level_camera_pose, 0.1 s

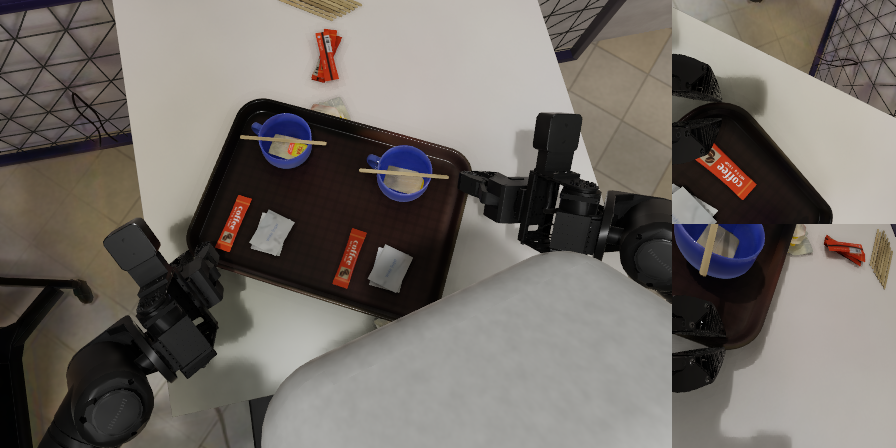R 219 809 239, -26 83 50, 96 25 9, 9. L -224 804 111, -17 84 51, 87 -11 47, 15. Camera 875, 0 98 19, 100 0 0
R555702310474583550596525509009 L444701278483584551587489547015

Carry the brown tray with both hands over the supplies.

R547701315470582548595525518000 L440701271478585549583489555000
